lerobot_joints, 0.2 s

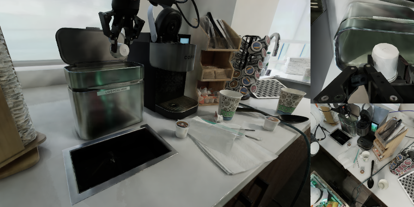R joints 26 33 -6 -67 0 117 11, 743 284 276, 29 6 -96, -17 99 1, 41. Camera 275 482 315, 74 -54 -41, -57 -82 4
{"j1.pos": 26.2, "j2.pos": 32.7, "j3.pos": -6.3, "j4.pos": -67.0, "j5.pos": 0.2, "j6.pos": 116.8, "j7.pos": 11.2, "grip.pos": 46}

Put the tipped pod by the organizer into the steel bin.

{"j1.pos": 26.8, "j2.pos": 35.7, "j3.pos": -6.9, "j4.pos": -62.0, "j5.pos": -0.4, "j6.pos": 113.0, "j7.pos": 14.0, "grip.pos": 1}
